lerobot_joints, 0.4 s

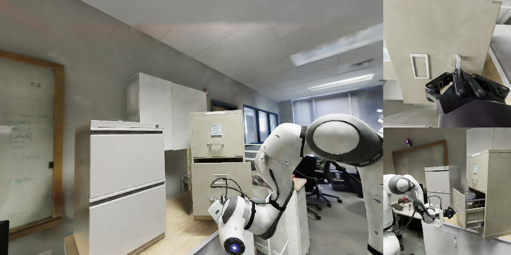R joints -13 2 16 -144 -127 111 62, 593 -142 219, 71 -71 -2, -2 0 -100, 10. Camera 50 514 591, 77 -64 7, -64 -77 -4
{"j1.pos": -12.8, "j2.pos": 2.3, "j3.pos": 16.0, "j4.pos": -144.0, "j5.pos": -126.8, "j6.pos": 111.3, "j7.pos": 62.5, "grip.pos": 12}

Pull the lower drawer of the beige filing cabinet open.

{"j1.pos": -11.3, "j2.pos": -0.6, "j3.pos": 17.5, "j4.pos": -148.0, "j5.pos": -124.4, "j6.pos": 109.1, "j7.pos": 63.9, "grip.pos": 6}
